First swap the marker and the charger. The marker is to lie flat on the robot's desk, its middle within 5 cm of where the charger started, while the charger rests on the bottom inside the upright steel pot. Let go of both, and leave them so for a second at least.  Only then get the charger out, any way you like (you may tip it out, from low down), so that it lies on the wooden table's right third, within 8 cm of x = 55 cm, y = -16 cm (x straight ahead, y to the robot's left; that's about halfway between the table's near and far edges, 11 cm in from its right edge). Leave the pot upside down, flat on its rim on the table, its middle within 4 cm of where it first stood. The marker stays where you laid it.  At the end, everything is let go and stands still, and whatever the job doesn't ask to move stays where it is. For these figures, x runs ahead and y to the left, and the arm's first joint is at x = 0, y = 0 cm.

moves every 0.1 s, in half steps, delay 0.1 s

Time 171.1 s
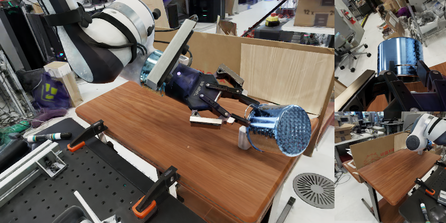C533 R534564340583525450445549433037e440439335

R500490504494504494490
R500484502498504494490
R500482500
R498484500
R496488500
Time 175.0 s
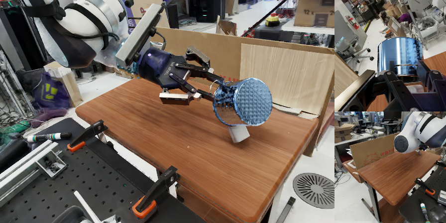C533 R520555353583523449445550433037e433436335

R500498504
hold
hold
R504504498
R502504500
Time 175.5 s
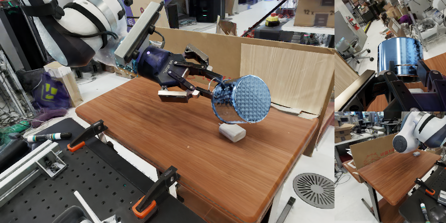C533 R520555353583522448445549433037e432436336

R500506500
R500506502
R500504502
hold
hold
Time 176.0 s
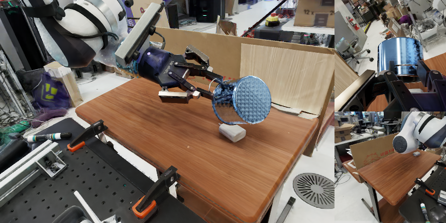C533 R520555354583522448445549433037e432436336

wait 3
R494476504494500502490
R488452510490500506490
R467434523476498511490
R447424536467498517490
R428444548461496523490
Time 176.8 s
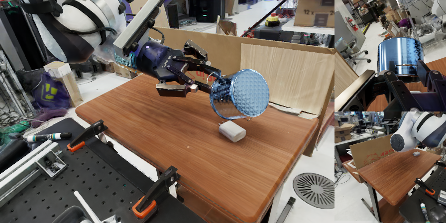C533 R516548357581520446442537427037e430436336

R420470555457496525490
R441486538469498517490
R445500538467498517490
R445508540463498517490
R459510533470500513490
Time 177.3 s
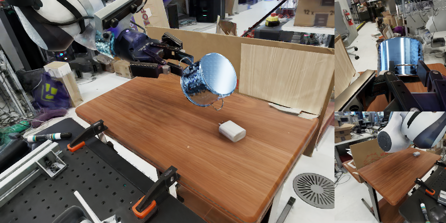C533 R503546365580519443440513421037e425437339

R465536531476500511490
R473558527478500509490
R479564521482500507490
R487568516488500504490
R494568510492502502490
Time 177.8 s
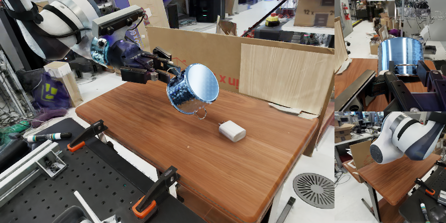C533 R498555369580517442441501419037e425443345

R494562510498502502490
R492558512502502504490
R483552517510502508490
R475550523516500515490
R473550525519500519490
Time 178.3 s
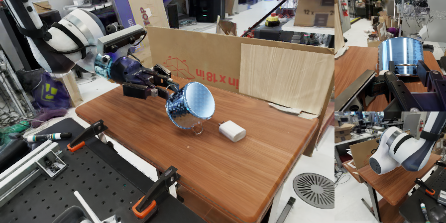C533 R496565371579519441441498420037e426449350

R471556525523502523490
R471566523525502527490
R473572519527502529490
R482560511521502525490
R486558508521502525490
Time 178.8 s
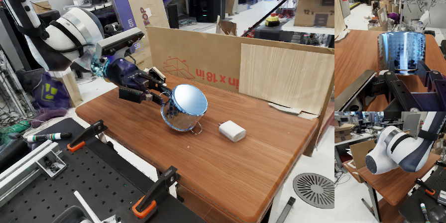C533 R492571375576531443441499419037e427449350

R488554504519502523490
R486550504519502523490
R488542500515500519490
R486538498515500519490
R486534496513500516490
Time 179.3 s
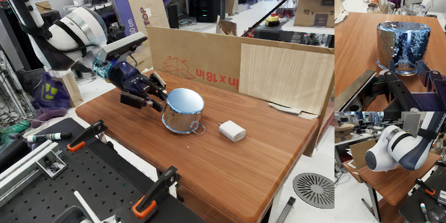C533 R491577377573540445441499420037e429449349

R486534496515500519490
R486534496515502519490
R486532496515502519490
R488526494512502514490
R488520492510500512490
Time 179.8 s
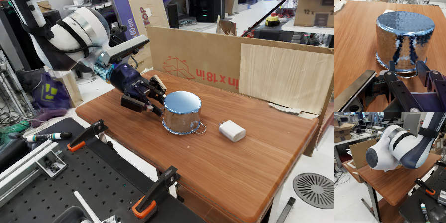C533 R490581377571547447440500420036e430449349

R488516492508500510490
R488514492508500510490
R488514492508500510514
R488514492508500510514
R490510492506500508514
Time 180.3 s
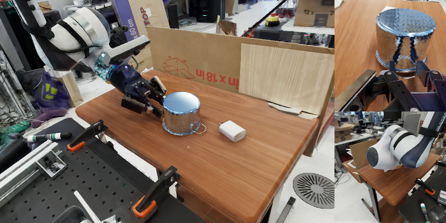C533 R489584377569551448440499420047e431448348

R496500492504500502507
R500492498
R502490502
R504492504
R504494504
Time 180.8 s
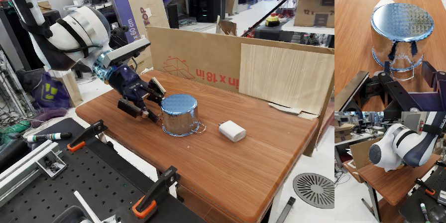C533 R488583376568553449440499420050e433447346

R506498502
R504498502
R504498502
hold
R488478512
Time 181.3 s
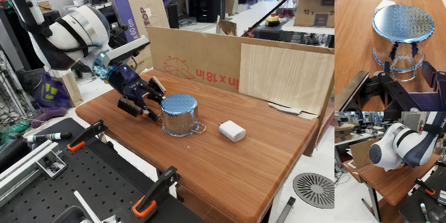C533 R489583376568552449440500420050e432446346

R471458521
R461412529
R455376531
R459368523
R466376511496502506500
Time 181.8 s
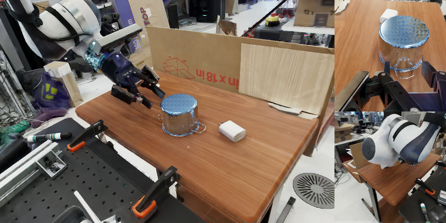C533 R484570382571551451441503419050e429442343

R476418497496502506500
R482458489494502506500
R486486486494502506500
R488500486492504508500
R488502490494504508500
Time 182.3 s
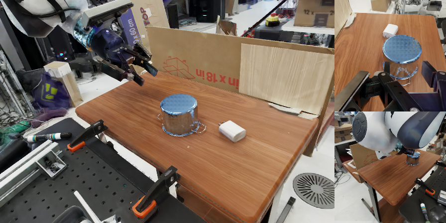C533 R483560383571551451442504419050e425435337

R490500494494504506500
R492498498496502504500
R496496500
R498496504
R500496504
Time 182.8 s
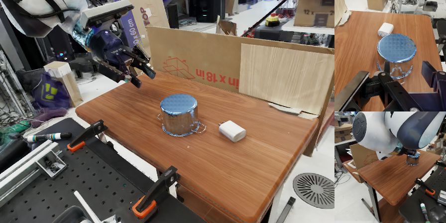C533 R481560382569552449440500420050e425435337

R500498504
hold
hold
hold
hold
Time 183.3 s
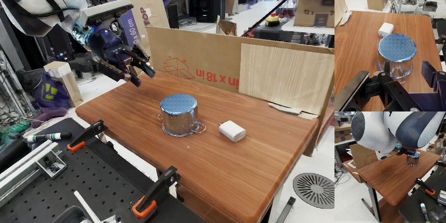C533 R481560382569552449440500420050e425435337

hold
hold
hold
hold
hold
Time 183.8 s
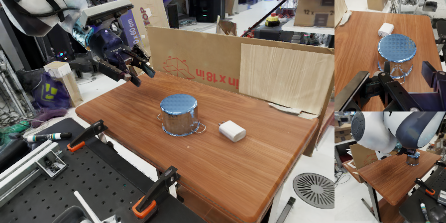C533 R481560382569552449440500420050e425435337

hold
hold
hold
hold
hold
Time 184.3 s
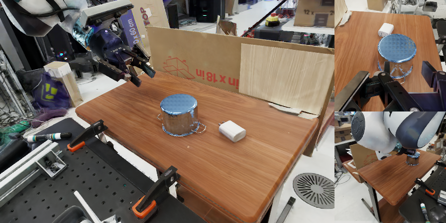C533 R481560382569551449440500420050e425435337

done
